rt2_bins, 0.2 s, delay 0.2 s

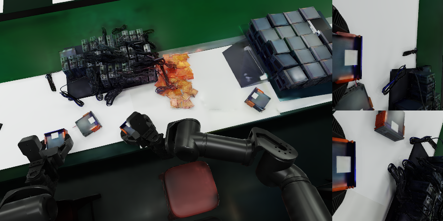R 554 122 24, 65 44 -62, 56 -83 0, 79. L 554 403 59, 79 3 -61, 5 -100 1, 79. Camera 235 50 885, 37 -9 -92, -24 -97 0

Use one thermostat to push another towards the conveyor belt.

0 128 128 137 128 128 128 89 128 128 128 128 128 128 90
